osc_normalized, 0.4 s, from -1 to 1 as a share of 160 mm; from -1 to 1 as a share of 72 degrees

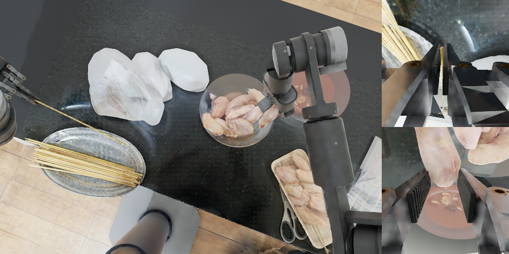R 634 -255 95, 10 -28 -96, 65 75 -15, 31. L 410 394 113, -17 -50 -85, 99 -9 -15, 3. Camera 371 -88 832, 16 6 -99, 35 -94 0

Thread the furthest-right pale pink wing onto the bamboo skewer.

[0.006, 0.002, 0.012, -0.003, -0.002, 0.001, 0.49, 0.013, 0.004, 0.010, -0.002, 0.001, 0.001, 1.00]
